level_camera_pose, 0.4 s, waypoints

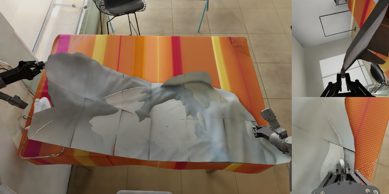R 535 985 340, -8 79 60, 92 -17 35, 9. L -413 603 468, 79 18 58, -22 98 -1, 9. Camera 1013, -2 88 47, 100 3 0
R634746335492579560592483535009 L397651367579518558478598499009

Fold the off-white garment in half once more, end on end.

R628746335491580560592484536000 L397645367583493555508600500000
